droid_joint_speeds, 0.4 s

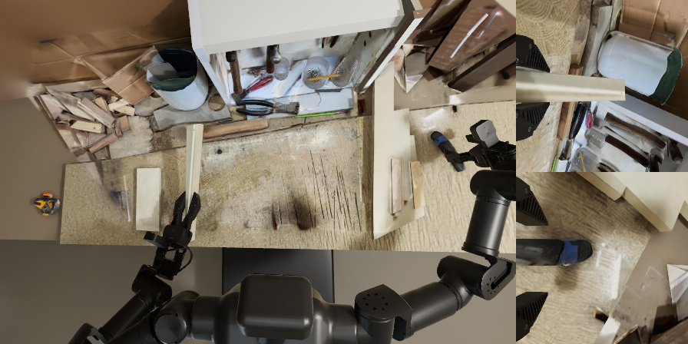R joints -30 -66 14 -65 1 37 73, 499 -634 68, 33 12 -94, 57 -82 10, 80. L joints 83 56 18 -136 58 -31 11, 310 300 103, 93 -21 -29, -9 -92 38, 36. Camera 278 -17 1201, 11 7 -99, 1 -100 -7

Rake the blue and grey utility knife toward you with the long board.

[0.00, 0.00, 0.00, 0.00, 0.00, 0.00, 0.00, 0.26, -0.19, 0.88, 0.33, 0.56, -0.01, 0.33, -0.71, 1.00]
